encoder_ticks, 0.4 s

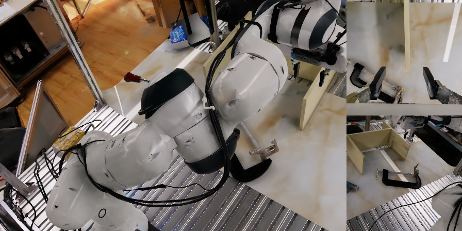R joints -66 55 68 -80 -49 103 45, 666 -256 231, 2 3 -100, 4 -100 -3, 68. Camera -80 -531 992, 40 54 -74, 63 -75 -20
1301,2672,2816,1142,1491,3220,2561,68

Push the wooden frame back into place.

1149,2583,2881,1022,1514,3204,2522,75
